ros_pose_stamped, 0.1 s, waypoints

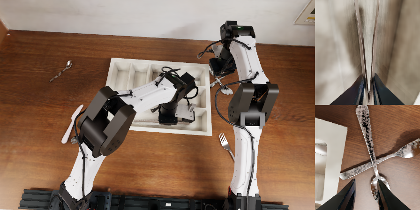R 516 -234 63, 6 -4 -100, 27 -96 5, 30. L 307 -25 27, -6 0 -100, -100 -3 6, 13. Camera -6 7 794, 45 1 -90, 6 -100 2
right_pose: {position: {x: 0.5162, y: -0.2342, z: 0.0633}, orientation: {x: 0.990, y: 0.137, z: 0.027, w: 0.023}}
right_gripper: {position: 0.0301}
left_pose: {position: {x: 0.3071, y: -0.0246, z: 0.0269}, orientation: {x: 0.716, y: -0.697, z: -0.023, w: 0.022}}
left_gripper: {position: 0.0130}

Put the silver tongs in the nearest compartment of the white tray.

right_pose: {position: {x: 0.5160, y: -0.2491, z: 0.0749}, orientation: {x: 0.973, y: 0.226, z: 0.042, w: 0.012}}
right_gripper: {position: 0.0312}
left_pose: {position: {x: 0.3158, y: -0.0267, z: 0.0235}, orientation: {x: 0.707, y: -0.707, z: -0.005, w: 0.001}}
left_gripper: {position: 0.0000}
